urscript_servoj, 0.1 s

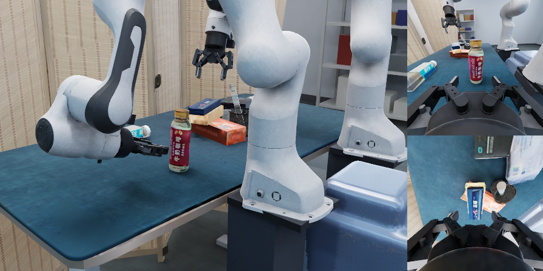R joints 20 6 -10 -127 29 126 16, 500 -83 194, -12 36 -93, -94 -35 -1, 85. L joints 14 31 36 -134 -51 83 133, 295 362 96, 7 -94 -33, -100 -6 -4, 85. Camera -563 1081 481, 65 -69 -30, -73 -69 0
servoj([0.3567, 0.1108, -0.1674, -2.2191, 0.5070, 2.2072, 0.2841]) # right
rq_move(0) # right
servoj([0.2478, 0.5443, 0.6277, -2.3373, -0.8840, 1.4483, 2.3293]) # left
rq_move(1) # left

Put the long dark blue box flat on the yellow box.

servoj([0.3488, 0.1021, -0.1609, -2.2105, 0.4866, 2.1875, 0.3109]) # right
rq_move(0) # left
